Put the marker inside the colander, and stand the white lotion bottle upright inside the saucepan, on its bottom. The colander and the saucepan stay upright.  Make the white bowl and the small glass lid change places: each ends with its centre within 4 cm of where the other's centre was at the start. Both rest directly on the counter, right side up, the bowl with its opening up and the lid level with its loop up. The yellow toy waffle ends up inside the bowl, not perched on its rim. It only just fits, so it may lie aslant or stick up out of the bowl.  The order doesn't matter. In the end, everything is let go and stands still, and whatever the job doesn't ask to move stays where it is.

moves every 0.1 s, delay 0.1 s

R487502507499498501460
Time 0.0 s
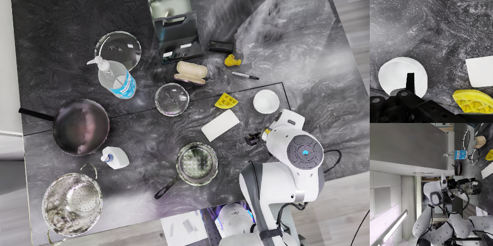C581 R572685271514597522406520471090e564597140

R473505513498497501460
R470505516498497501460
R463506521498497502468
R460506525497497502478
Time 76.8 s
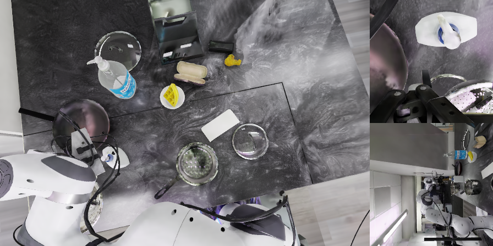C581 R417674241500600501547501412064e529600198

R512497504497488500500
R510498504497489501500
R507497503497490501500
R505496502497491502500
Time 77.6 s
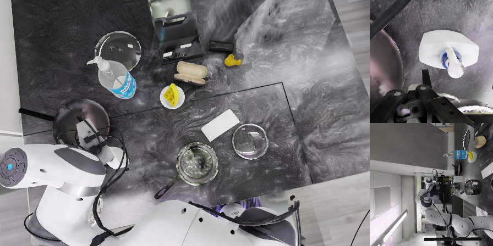C581 R424675246502600502559500419064e532598198

R497495498497495503500
R496495496497496503500
R495495496497496503500
R495495496497496503500
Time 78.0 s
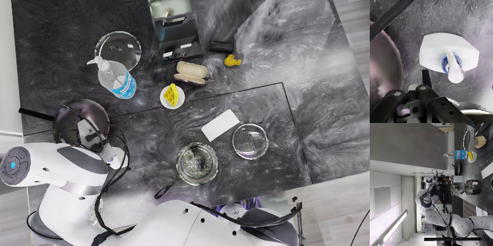C581 R425675247502600502561500421064e533598197

R494494496497497503500
R495495497498497502500
R496496499
R497497499
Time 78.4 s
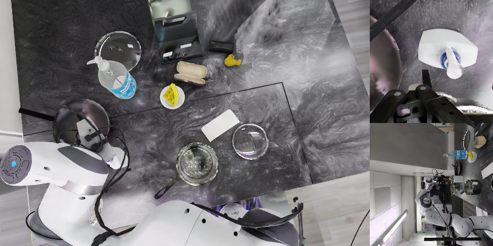C581 R424674246501600500563500422064e533598197

R498498500
R498498501
R498498501
hold
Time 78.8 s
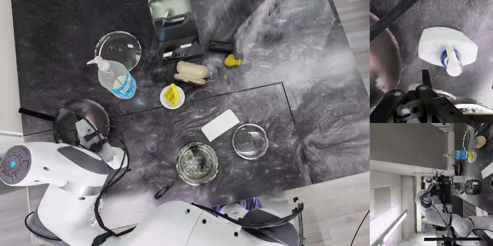C581 R423674246500600500564500423064e533598197

hold
hold
hold
hold
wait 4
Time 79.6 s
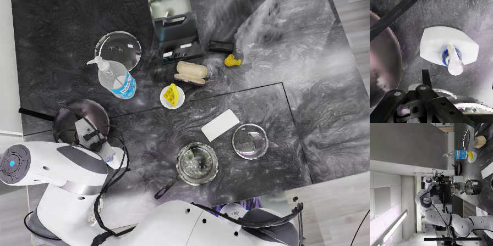C581 R423673246499600500564500423064e533598197

hold
hold
hold
hold
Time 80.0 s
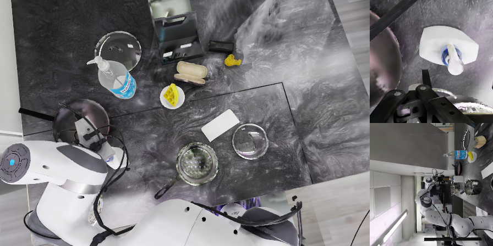C581 R423673246500600499564500423064e533598198

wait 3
R501516501
R501529501
R501539501501499500500
R500535502
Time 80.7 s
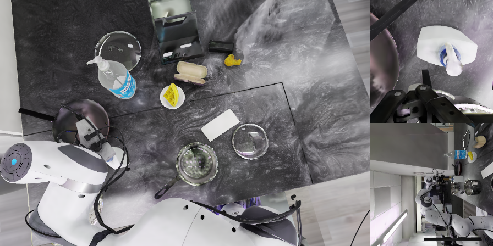C581 R423676245501600498564498423064e532599198

R500532503
R501527504503500502500
R501524505503500502500
R502521505503500501500
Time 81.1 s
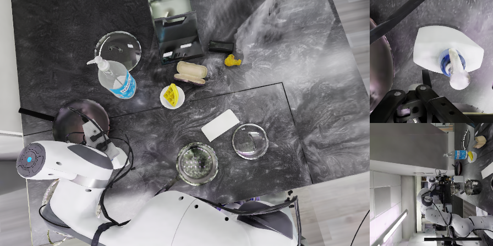C581 R423685244501600497565497424064e532600200

R502519505503500501500
R501517505504500501500
R500515505504500502500
R500515504504500501500
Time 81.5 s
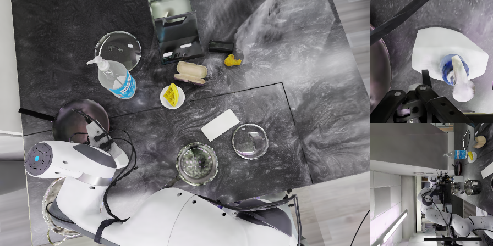C581 R423690245501600496565497424064e531600201

R501515504503500501500
R501513504503501501500
R500510505503501502500
R500508505504501502500
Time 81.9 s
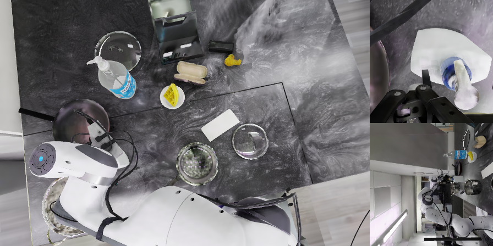C581 R423692244501600496566496425064e531600202

R501506505504501501500
R501505504504501501500
R501504504503501501500
R502504503503501501500
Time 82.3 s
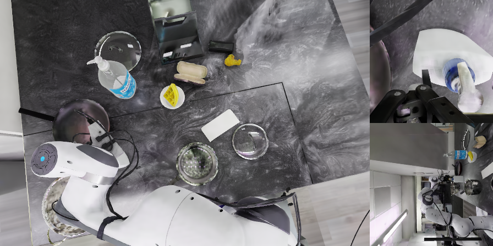C581 R423693245500600497566498425064e531601202

R503502502
R503500501
R503497500
R502496500
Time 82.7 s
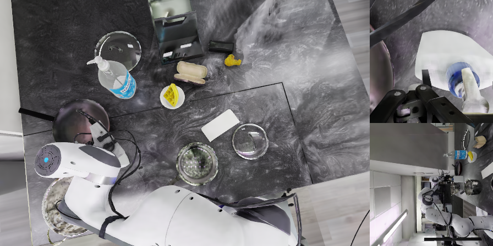C581 R423695246500600499565499424064e531600202

R501497500
hold
hold
hold
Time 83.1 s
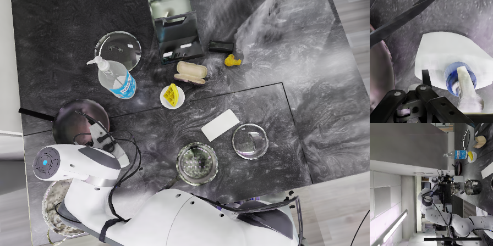C581 R423694246500600500565500424064e532600201

hold
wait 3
R499501499499500500460
R499501499499500500460
R499501499499500500460
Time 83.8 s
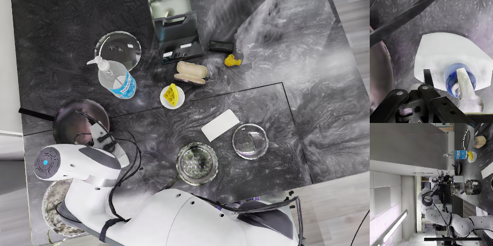C581 R423694246500600500565500424056e532600201

R499501499499500500460
R499501499499500500460
R499501499499500500469
R499501499499500500470
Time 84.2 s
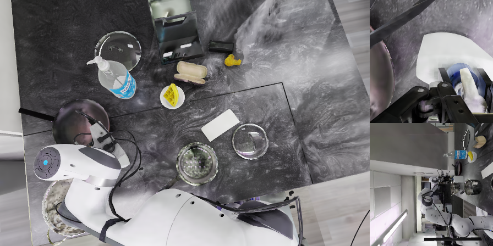C581 R423694246500600500565500424030e532600201

R499501499499500500470
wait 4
R499488499
R499475499
R499456499
R499437500
R498423501
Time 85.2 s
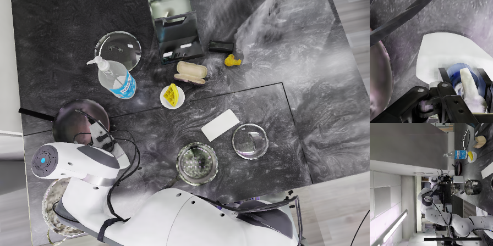C581 R424691246501600498564498423030e532600201

R499416500
R501414499502498501490
R502415498502497501490
R503436498502497501490
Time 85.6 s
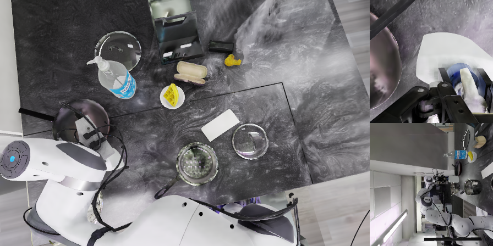C581 R423672246501600498563498423030e532599199

R503457498501497501490
R503474498
R503483499
R503485499
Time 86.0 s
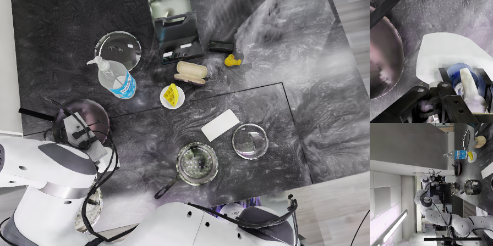C581 R423663246501600499564499423030e532599198

R502485499
R502485499
R502488499
R502492499
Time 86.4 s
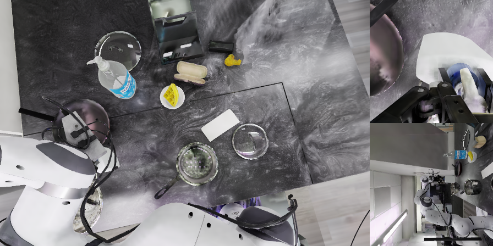C581 R423660246500600498565499424030e532599198

R503496499
R502500500
R502502500
R502503501
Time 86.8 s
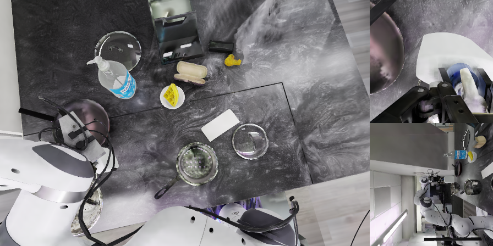C581 R423658246500600499566499424030e532598197

R502503501
R502503501
R501503501
R501502501
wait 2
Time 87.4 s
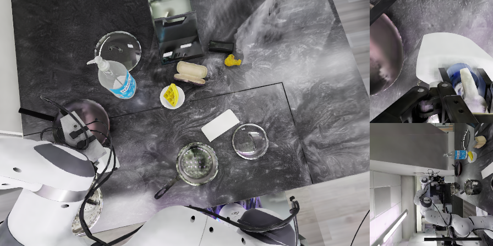C581 R423659246500600499565499424030e532598197

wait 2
R514499499501505501490
R529500497501511501490
R532500498501512501490
R541499498503514500490
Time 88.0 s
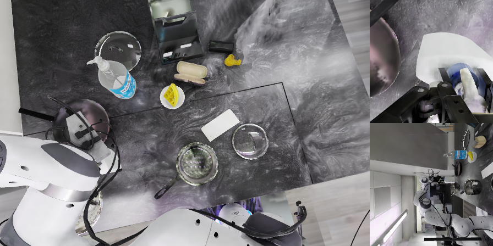C581 R427659245500600497562498422030e534597194

R545499497503516500490
R547500497503518500490
R551500497504519500490
R552499497504520500490
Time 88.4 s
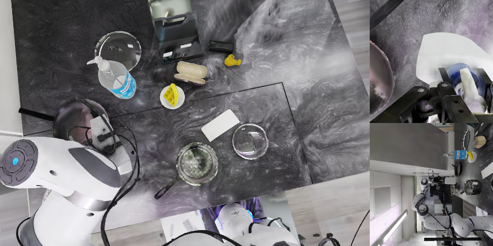C581 R439659244500600496552497414030e540593183

R550498497504520500490
R550498496504520500490
R550498496504520501490
R548498496504519501490
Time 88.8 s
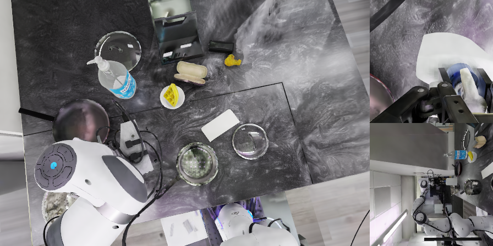C581 R454660243501600497536497407030e545591168

R548497497503519501490
R548497496503519501490
R546496496503519501490
R547496495503519501490
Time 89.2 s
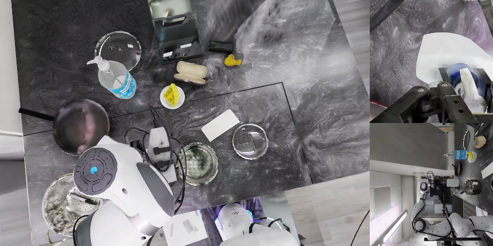C581 R468660243501600498519498402030e549592156

R548496494502519500490
R547496493502519500490
R547496493501519500490
R548496492501519500490
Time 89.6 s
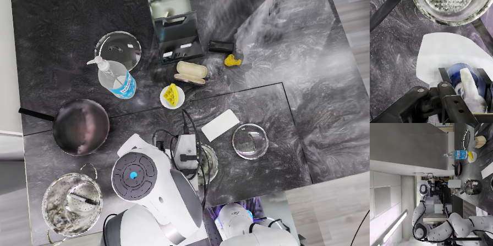C581 R482660242500600500502500400030e552594145

R547496491500518500490
R547498491500518500490
R547500491500518500490
R545502492500518500490
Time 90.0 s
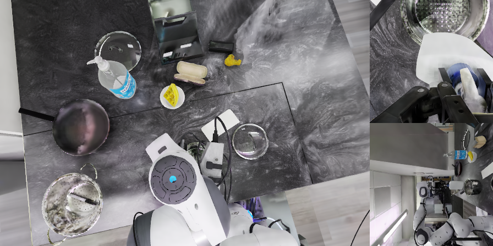C581 R497661241500600500485500401030e555598136

R538513493500516500490
R531524493500513500490
R522527495500510500490
R511533499501507500490
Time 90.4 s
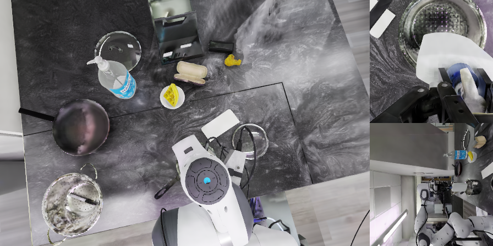C581 R509667239501600499471499404030e555601130

R503537501502504500490
R498538503502503501490
R495526502
R493522501
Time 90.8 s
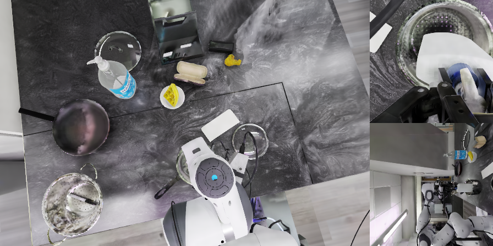C581 R513679239500600499467499406030e556602128

R492518501
R491517502
R491515502
R490512502
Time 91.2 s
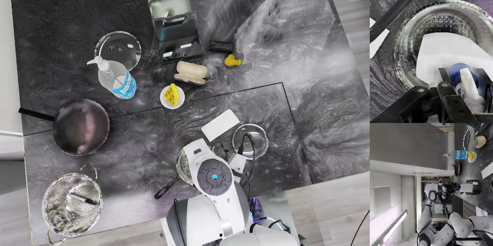C581 R513686239500600499466499406030e556603128

R490509502
R489507502
R489506502
R489506502
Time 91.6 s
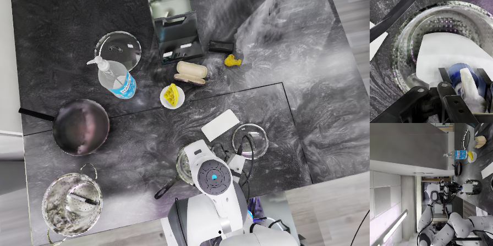C581 R514690238500600500466500406030e556602128

R488506503
R488504503
R488501503
R489501502
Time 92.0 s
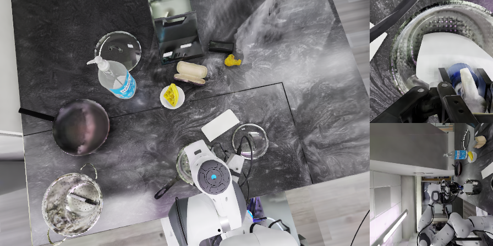C581 R514692239500600500466500406030e556602128

R489501501
R489501501
R490501501
R492501501
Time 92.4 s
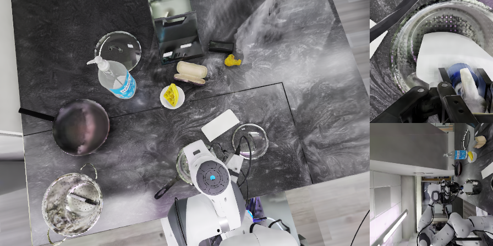C581 R512692239499600501467501406030e556602129

R495501501
R498501501
hold
R502501500
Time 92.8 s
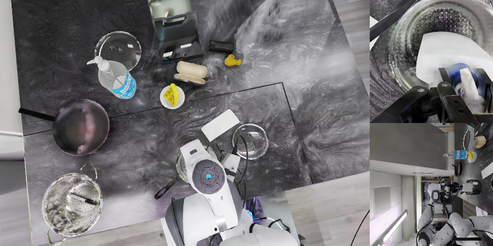C581 R510692239499600500466500406030e556601130

R503501500
R503501499
R503501499
R503501499
R503501499
R503501499
R503501499
R503500499500500499536
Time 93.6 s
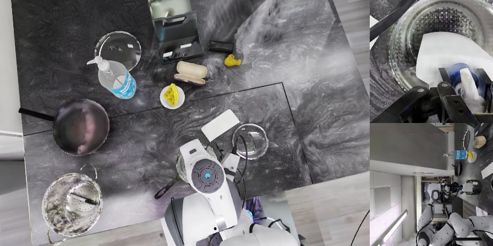C581 R510692239499600500467500406030e556601131

R503500499500500499536
R503500499500500499536
R501499499500500500527
R500498499500500500517
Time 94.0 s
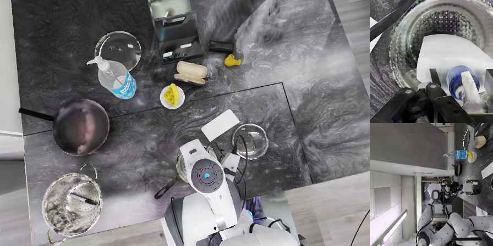C581 R511693239500600500467500406054e556601131

R500497500500500500508
R500497500
R500497500
R500497500
R500497500
R500497500
R500497500
R500498499
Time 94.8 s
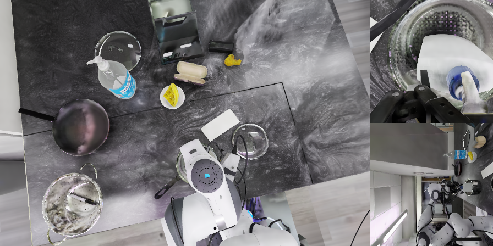C581 R511693239500600500467500406066e556601131

hold
hold
hold
hold
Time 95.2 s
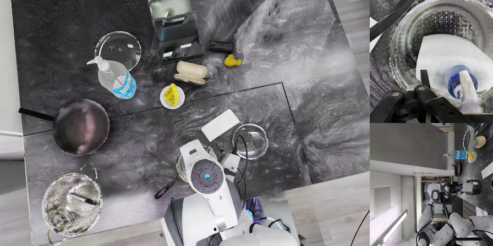C581 R511692239500600500467500406066e556601130

hold
R500484501
R500467501
R502446502
R504431503501502501500
R518444508501507501500
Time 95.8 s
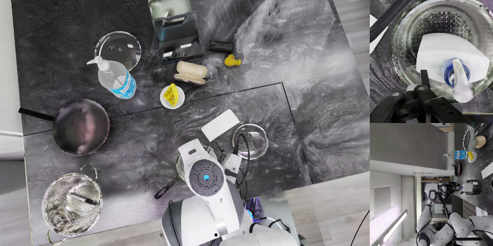C581 R511683239501600500467500406066e556602129

R531463513500512501500
R536482515499514501500
R540502517498516501500
R540513517499516501500
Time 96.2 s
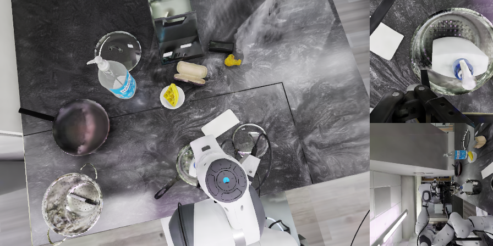C581 R519670242501600501457502410066e556603127

R541520517499516501500
R528519513499512501500
R528523515500512502500
R529526518501512502500
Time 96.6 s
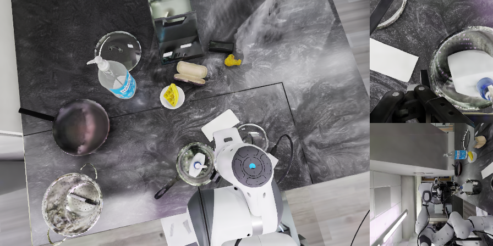C581 R530673245502600499443500418066e553602128

R535530520502514501500
R527525517501511501500
R528526517501511501500
R530527518502512501500
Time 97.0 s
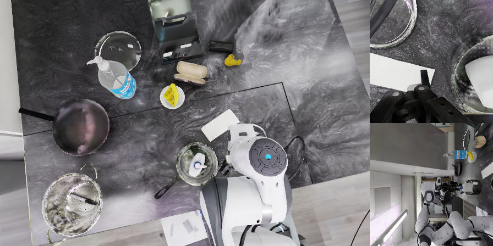C581 R539679248501600499433500426066e551601130

R535530520502514501500
R528526516501511501500
R529527516501511502500
R530528517501512501500
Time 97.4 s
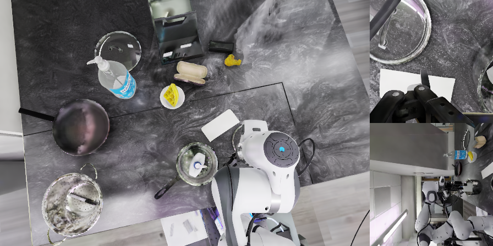C581 R548684252501600499424500435066e549599134

R535531519501514501500
R527526515501511501500
R528529515501511501500
R530531516501512501500
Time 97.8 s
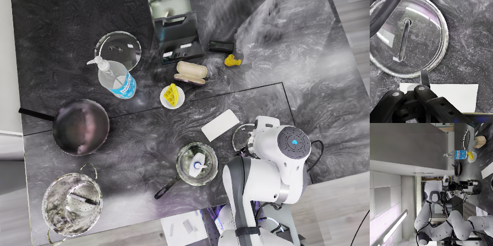C581 R557690256500600499417500445066e548597140

R532533517501513500500
R527529514501510500500
R522529512501508501500
R517528510501506501500
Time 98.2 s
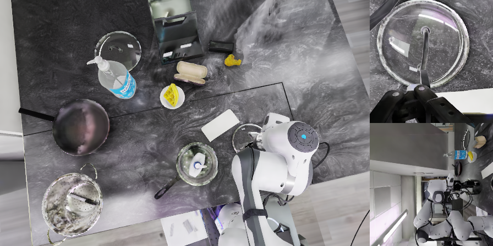C581 R565696259500600499411500455066e548594146

R514527509501506500500
R512525507501505500500
R510523507501504500500
R509520506501503500500
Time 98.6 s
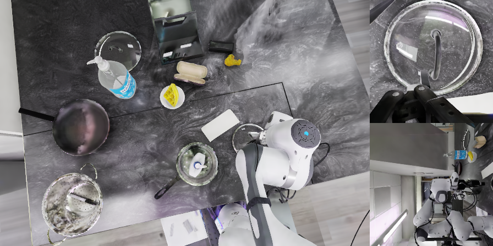C581 R569701261500600499408499460066e549593152

R509518505501503500500
R509517504
R508517504502502500500
R508517504502502500500
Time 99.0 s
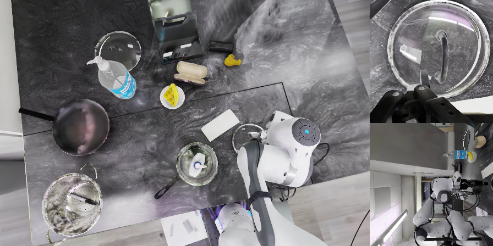C581 R571704262500600499407499463066e550592155

R506515503
R504513502
R503511502
R503510502
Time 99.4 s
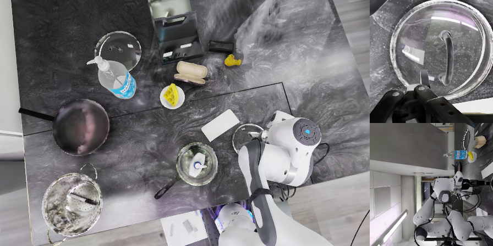C581 R572706263499600499407499464066e551592156

R502509501
R500506500
R499503500
R498500500
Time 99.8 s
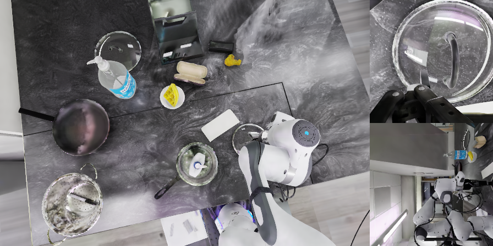C581 R574708263500600500406500465066e551591157

R498499501
R498498500
hold
hold
